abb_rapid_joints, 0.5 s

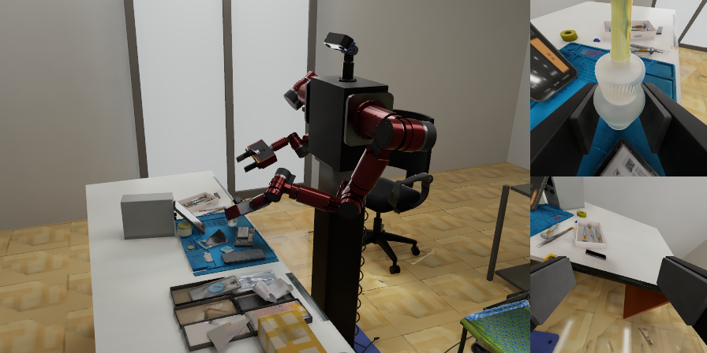R joints 52 -91 77 115 -49 -15 -153, 287 -433 121, 92 1 -39, 12 -95 27, 78. L joints -99 -114 127 -80 -17 53 37, 462 -24 62, 32 -78 -54, -93 -38 0, 34. Camera 953 1673 862, -33 -88 -34, -94 35 0
T_ROB_R: MoveAbsJ [52.0,-91.1,77.3,115.5,-49.5,-14.9,-153.3], vmax, fine, tool0;
T_ROB_R: g_MoveTo 77.9;
T_ROB_L: MoveAbsJ [-98.7,-113.8,127.1,-80.4,-17.3,52.9,36.7], vmax, fine, tool0;
T_ROB_L: g_MoveTo 33.5;

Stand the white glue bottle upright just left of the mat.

T_ROB_L: MoveAbsJ [-99.4,-113.0,128.9,-83.0,-16.8,54.7,33.5], vmax, fine, tool0;
T_ROB_L: g_MoveTo 0.0;
